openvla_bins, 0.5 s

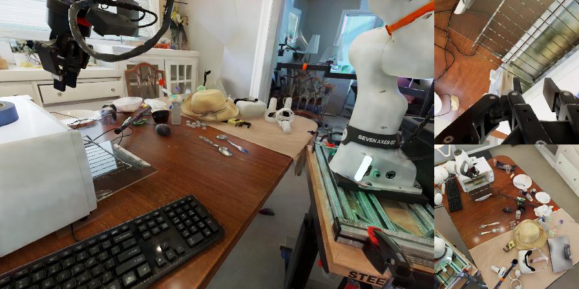R -341 -138 473, -39 80 45, -7 46 -88, 31. Camera 356, 8 -91 -42

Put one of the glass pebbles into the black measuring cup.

153 130 172 132 114 113 90
